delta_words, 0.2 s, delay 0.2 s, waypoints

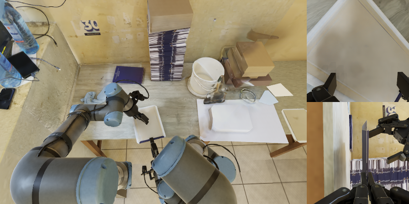R -1 971 330, -26 -2 97, 0 -100 -2, 3. L -59 935 435, 40 91 -7, 75 -37 -54, 87. Camera 1024, 1 86 52, 100 -1 0

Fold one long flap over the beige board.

R right 5 up 18 cw 1 close 3 L right 5 up 23 near 14 tipnear 3 ccw 9 tipright 5 close 1
